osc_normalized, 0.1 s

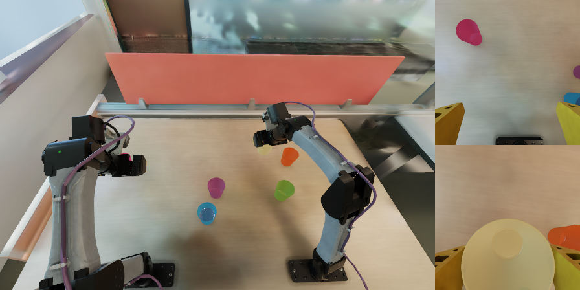R 473 -172 195, 49 6 -87, 15 -99 2, 76. L 271 357 306, 45 0 -89, 1 -100 1, 93. Camera -59 80 827, 63 -4 -78, -3 -100 3

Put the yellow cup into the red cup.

[0.028, -0.163, -0.009, -0.001, 0.001, -0.021, 0.25, 0.000, 0.000, 0.000, 0.000, 0.000, 0.000, -1.00]
